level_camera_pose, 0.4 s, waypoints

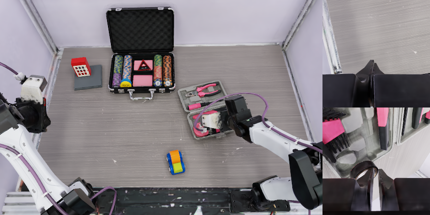R 260 905 476, -11 80 59, -12 -60 79, 7. L -371 696 357, 10 75 66, 99 0 -16, 0. Camera 971, -2 87 49, 100 2 0
R565726369489580559488440579007 L407674339510575566599500484000

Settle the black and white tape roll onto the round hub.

R566717365492584554487446583003
